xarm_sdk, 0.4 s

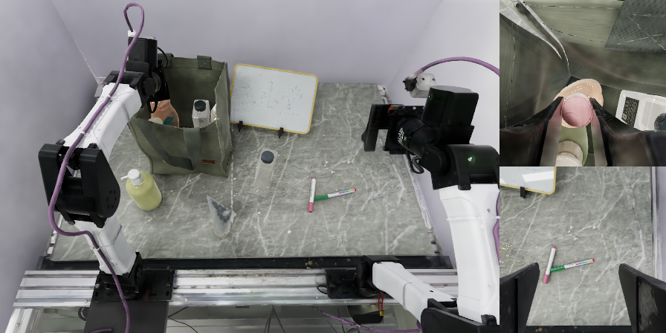R 280 -301 319, 82 2 -57, 2 -100 0, 88. L 501 275 216, 75 14 -65, 17 -98 -1, 30. Camera -126 34 852, 51 -4 -86, -1 -100 4
right.set_servo_cartesian([279.6, -300.6, 319.4, -179.8, -55.0, 0.8])
right.set_gripper_position(824)
left.set_servo_cartesian([500.5, 274.9, 215.9, -179.5, -49.8, 9.6])
left.set_gripper_position(280)

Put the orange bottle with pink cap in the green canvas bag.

right.set_servo_cartesian([279.6, -300.5, 319.5, -179.6, -55.1, 0.8])
right.set_gripper_position(822)
left.set_servo_cartesian([499.5, 278.1, 204.4, -179.7, -48.3, 9.8])
left.set_gripper_position(0)
